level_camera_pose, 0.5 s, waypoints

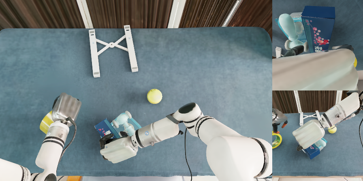R -76 750 128, -23 85 47, -79 13 -60, 68, tips 4 93 127, -2 147 140, -16 90 98, -25 93 73, -49 92 72. L -248 749 229, -36 91 19, 25 -10 96, 38, tips -25 88 123, -16 121 153, 4 76 101, 21 83 94, 39 86 86. Camera 866, 1 92 40, 100 -1 0
R481688282477585547421513440068t500500500i500500500m500500500r500500500l500500500 L438687307464591519525490596038t500500500i500500500m500500500r500500500l500500500

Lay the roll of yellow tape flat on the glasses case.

R488680291493590543408511462092t500494505i501508499 L434696306439573531525481595044
